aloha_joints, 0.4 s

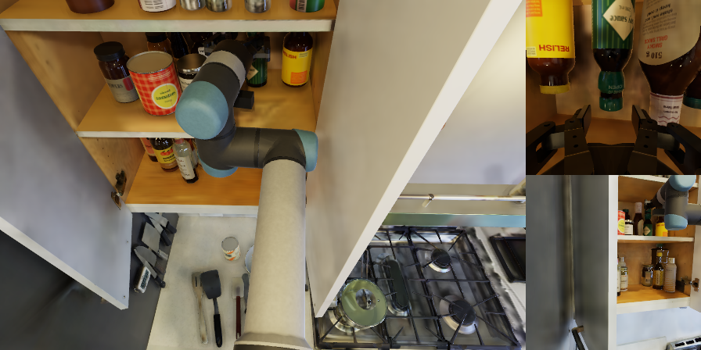R joints -195 -74 70 -175 -97 -180, 761 -91 1020, 93 -37 -3, 37 93 0, 47. Camera 143 -26 1305, 62 -10 -78, -16 -99 -1
[-3.399, -1.283, 1.220, -3.050, -1.690, -3.142, 0.55]

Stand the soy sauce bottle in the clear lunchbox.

[-3.416, -1.102, 0.968, -2.979, -1.673, -3.141, 0.55]
